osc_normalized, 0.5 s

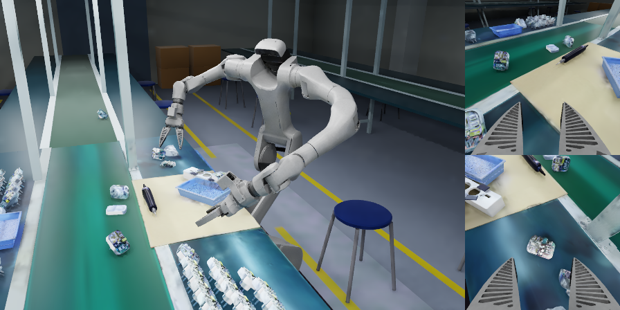R -75 -605 91, 48 22 -85, 50 -87 5, 104. L 402 113 100, 20 -76 -62, -96 -29 4, 75. Base. Camera 1379 1072 840, -72 -61 -34, -65 76 0

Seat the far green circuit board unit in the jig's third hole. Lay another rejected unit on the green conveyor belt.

[-0.077, -0.228, -0.001, 0.006, -0.009, -0.238, -0.76, 0.305, 0.219, 0.036, -0.100, -0.117, 0.180, -0.25, 0.000, 0.000, 0.000]
